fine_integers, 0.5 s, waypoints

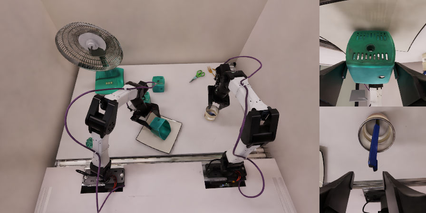R 299 -280 159, 21 2 -98, -12 -99 -5, 47. L 264 51 84, -26 -35 -90, 80 -60 1, 78. Camera -210 42 964, 55 -3 -84, -5 -100 0
29879,-28028,15905,-30840,1939,-3254,4744,26419,5135,8392,25708,12901,-5850,7779

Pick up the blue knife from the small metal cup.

29401,-28672,11325,-30005,5777,-4149,4810,26480,5106,8300,25704,12846,-5790,5460
